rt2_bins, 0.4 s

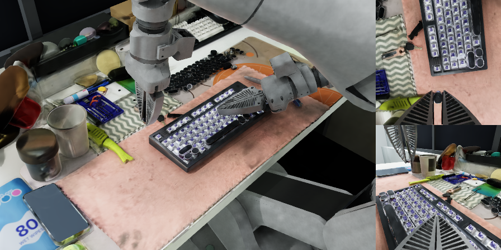R 480 -8 38, 51 80 -33, 85 -53 1, 0. L 505 206 115, 12 4 -99, -99 7 -12, 14. Camera -95 594 723, 57 -48 -67, -64 -77 0

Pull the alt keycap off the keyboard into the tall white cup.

0 128 128 128 128 128 128 255 141 141 131 130 124 122 239
